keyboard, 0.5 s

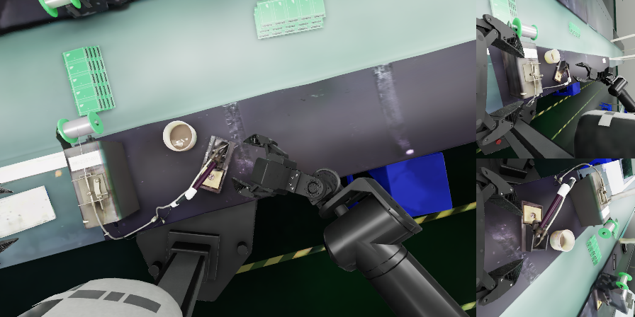R -8 612 -15, -66 72 22, 31 -1 95, 92. L -449 474 -125, 81 58 7, 7 3 -100, 92. Camera 707, -1 100 -2, 100 1 0

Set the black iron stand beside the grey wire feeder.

R> a4 f13 w3
